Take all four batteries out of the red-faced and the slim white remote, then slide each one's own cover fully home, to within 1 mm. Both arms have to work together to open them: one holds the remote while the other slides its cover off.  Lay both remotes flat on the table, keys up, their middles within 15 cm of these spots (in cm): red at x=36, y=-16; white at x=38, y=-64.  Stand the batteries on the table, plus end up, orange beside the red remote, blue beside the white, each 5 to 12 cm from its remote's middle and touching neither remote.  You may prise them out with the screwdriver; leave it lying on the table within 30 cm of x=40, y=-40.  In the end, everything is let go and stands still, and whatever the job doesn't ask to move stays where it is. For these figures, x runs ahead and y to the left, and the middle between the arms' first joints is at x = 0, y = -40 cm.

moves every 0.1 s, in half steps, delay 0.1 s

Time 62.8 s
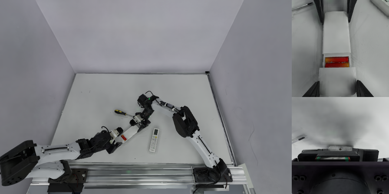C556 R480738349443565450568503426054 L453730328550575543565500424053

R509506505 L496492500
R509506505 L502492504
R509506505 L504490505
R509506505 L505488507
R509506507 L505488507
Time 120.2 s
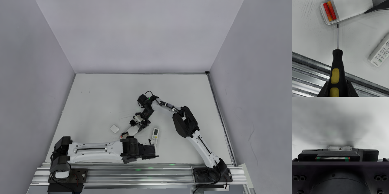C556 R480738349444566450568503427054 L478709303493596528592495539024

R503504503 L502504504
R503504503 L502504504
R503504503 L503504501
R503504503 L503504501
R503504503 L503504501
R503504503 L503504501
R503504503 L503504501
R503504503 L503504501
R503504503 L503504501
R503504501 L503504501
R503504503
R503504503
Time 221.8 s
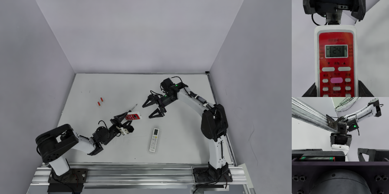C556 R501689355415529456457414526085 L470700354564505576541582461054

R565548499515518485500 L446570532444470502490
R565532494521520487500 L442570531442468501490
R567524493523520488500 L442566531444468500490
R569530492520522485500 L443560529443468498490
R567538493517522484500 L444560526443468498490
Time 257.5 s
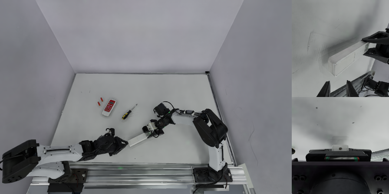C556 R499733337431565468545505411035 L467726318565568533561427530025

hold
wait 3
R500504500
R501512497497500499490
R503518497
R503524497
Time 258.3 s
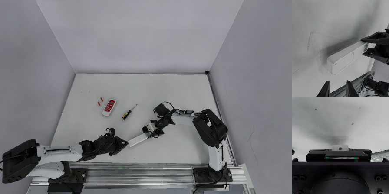C556 R499733337431565468545505411036 L467726318565568533561427530025

R502522495495500498490
R501518497
R499512498
R500510500497500499490
R501510497
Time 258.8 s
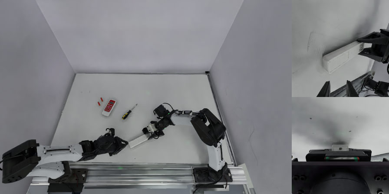C556 R500737336432566468545503411036 L467726318565568533561427530025

R503514497495500498490
R503518497494500496490
R503516497494500496490
R505516496494500496490
R506514498496500495490
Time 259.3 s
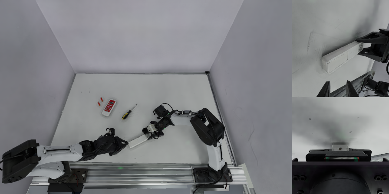C556 R499737336431565466546502411036 L467726318565568533561427530025

R506514498498502494490
R506514499498502494490
R506514499498502494490
R506512499498502494490
R506512499498502494490
R506512499498502494490
R506510499498502494490
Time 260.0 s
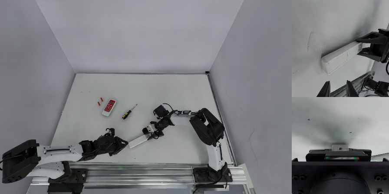C556 R499737335431564466546502411036 L467726318565568533561427530025

R506510499499502494490
R506510499499502494490
R505508502
R504508500
R504508500 L500506500
R504508500 L503512501
R504508500 L507526501
R504508500 L514532503
R504508500 L521530504502500495500
R504508500 L527524506505500491500
R504508500 L532514508506500489500
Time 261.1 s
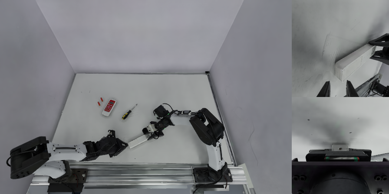C556 R499737335431564466546502411036 L466735318562572531565431533025

R504508500 L533508510506502489500
R504508500 L533498510506502489500
R504508500 L530496509507502491500
R502508499 L527500506505502491500
R501508497 L524502505504502494500
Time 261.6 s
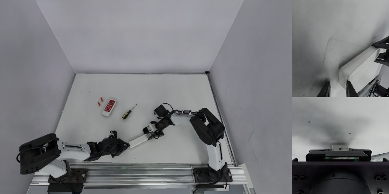C556 R500737336431564466545501411036 L468738319563570533563429532024

R498508494 L519504503
R497508493 L515506500501502497500
R495508493 L515506500
R495508493 L514506498
R495508493 L513506499
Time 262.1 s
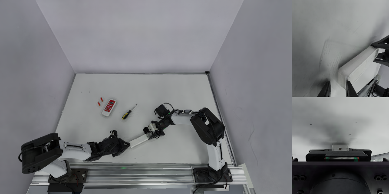C556 R500737336431564466545501411036 L469738319564570533562428532023

R495508493 L513506499
R495508493 L513506499500502500495
R494508492 L513506499500502500495
R494508492 L513508499
R494508492 L510510498
R495508493 L510510498
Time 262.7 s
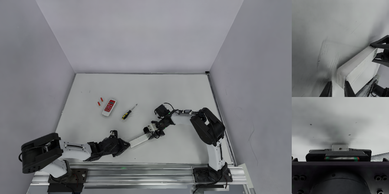C556 R501737336431564466545501411036 L469737319564569533561428531019

R494508492 L510510498
R494508492 L510510498501502502495
R494508492 L510510498499502503495
R494508492 L509510496
R494508492 L508512494
R494508492 L508512494
R494508492 L508512494
R494508492 L508512494
R494508492 L508512494
R494508492 L508512494
R494508492 L508512494
R494508492 L508512494
R494508492 L508512494499502503495
R494508492 L508512494499502503495
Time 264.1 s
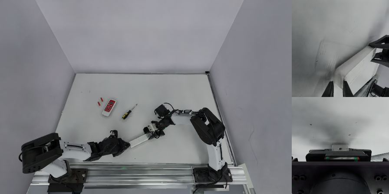C556 R501737336431564466545501411036 L470737320565568534561427531013

R494508492 L507514495
R494508492 L506516493498502505500
R494508492 L506516493498504505500
R494508492 L506516493498502505500
R494508492 L506514493498502505500
R494508492 L504512494
R494508492 L503508492
R494508492 L503502492499502503500
R494508492 L501496491
R494508492 L501492491
R494508492 L498490490498504505506
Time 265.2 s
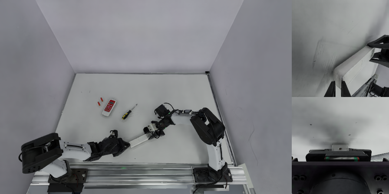C556 R501737336431564466545501411036 L470737320565568534561427531010

R494508492 L498486490495504509506
R495508493 L501480491496502510505
R498508494 L507472495494502511500
R498508494 L510468498494502511500
R498508494 L507472497493502514500
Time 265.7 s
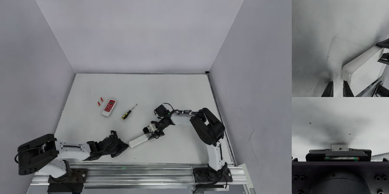C556 R500737336431564466545501411036 L467737318559575530567434534016

R498508494 L499472494491502519519
R498508494 L496470491490502522519
R498508494 L493466490489502524512
R498508494 L491466489487502525500
R498508494 L488470488493510525500
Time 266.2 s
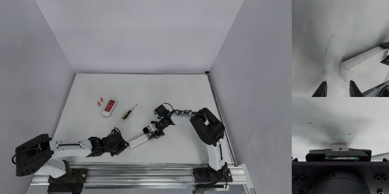C556 R500737336431564466545501411036 L466734318548584524575446538034

R498508494 L488476488499518524500
R498508494 L491482489509532520500
R498508494 L499482492518544516500
R498508494 L506480498525552513500
R498508494 L513478499528556510500
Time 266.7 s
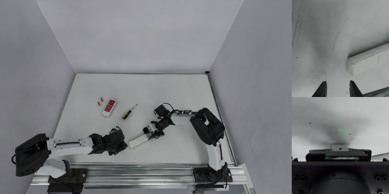C556 R500737336431564466545501411036 L463733316539590520585456530034

R498508494 L516476502530558509500
R498508494 L517474504532560508500
R498508494 L517474504532560508500
R498508494 L516476502534562507500
R498508494 L516476502534562507500
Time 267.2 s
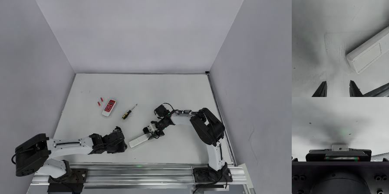C556 R500737336431564466545501411036 L462733317539590519592462494034

R498508494 L516476502534562507500
R498508494 L516476502534560507500
R498508494 L517476504534560507500
R498508494 L517476504534560507500
R498508494 L515476504535560507500
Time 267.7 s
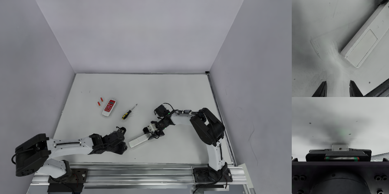C556 R500737336431564466545501411036 L462733317539590519587471460034

R498508494 L515476504535560505500
R498508494 L515476504535560505500
R498508494 L515476504535560505500
R498508494 L514478503535560505500
R498508494 L512480503535560505500
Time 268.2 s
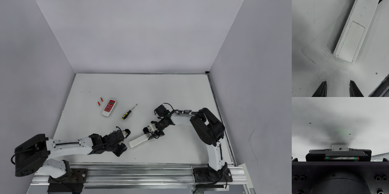C556 R500737336431564466545501411036 L463732318539590519571484431034

R498508494 L512480503533562506500
R498508494 L512482503530554505500
R498508494 L514480503527546502500
R498508494 L514480503520532500500
R498508494 L512482503514520496500
